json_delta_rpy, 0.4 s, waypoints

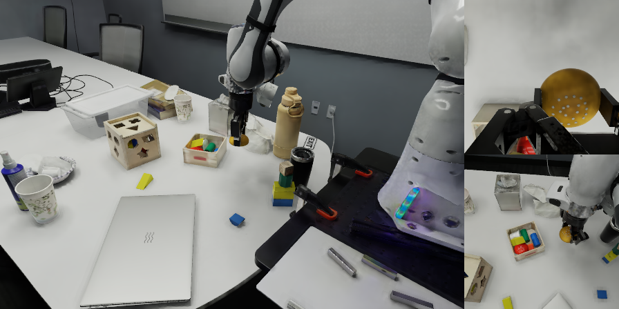R 514 -43 144, 0 0 -100, -45 89 0, 61. Camera -13 594 599, 56 -64 -53, -75 -67 1

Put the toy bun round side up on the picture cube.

{"arm": {"position": {"x": -157.4, "y": 17.8, "z": 52.9}, "rotation": {"roll": -0.1, "pitch": -0.1, "yaw": -0.5}, "grip": 0.24}}
